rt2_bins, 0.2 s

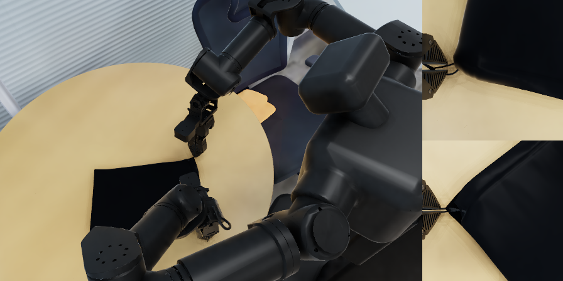R 414 -7 30, -1 16 -99, 100 5 0, 2. L 224 207 27, 1 -1 -100, -56 -83 0, 7. Camera 23 483 1008, 32 -47 -82, -83 -56 0

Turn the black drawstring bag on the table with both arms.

0 142 122 128 129 128 149 255 126 106 128 128 128 147 255
